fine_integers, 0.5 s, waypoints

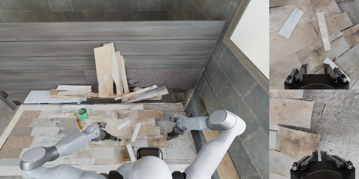R 386 -234 53, 0 21 -98, 16 -96 -21, 9. L 377 186 74, 15 -54 -83, -44 -78 43, 42. Camera -97 48 1228, 67 0 -74, 0 -100 0
38610,-23354,5285,-29211,-2402,-248,883,37729,18611,7383,25294,-5393,3676,4234

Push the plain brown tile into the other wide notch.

38687,-23533,5340,-29128,-2432,-259,1802,37688,18675,7338,25298,-5385,3659,4270
